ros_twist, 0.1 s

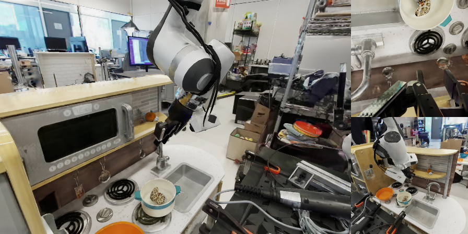R 603 44 315, 45 20 -87, -8 98 19, 33. Camera 241 404 604, 60 -71 -37, -76 -65 4

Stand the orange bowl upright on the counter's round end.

twist: {linear: {x: -0.046, y: 0.083, z: -0.065}, angular: {x: 0.08, y: 0.30, z: -0.04}}
gripper: {position: 0.033}
